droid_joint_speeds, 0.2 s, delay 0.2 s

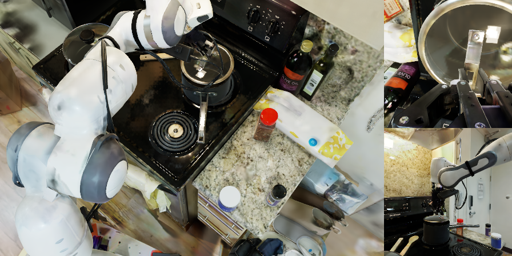R joints 13 18 -11 -92 -20 122 26, 712 -28 180, 24 -33 -91, 25 93 -27, 18. Camera 77 -267 1003, 40 19 -89, 40 -92 -1

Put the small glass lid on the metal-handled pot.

[0.01, -0.01, -0.01, -0.01, 0.00, 0.00, 0.00, 1.00]
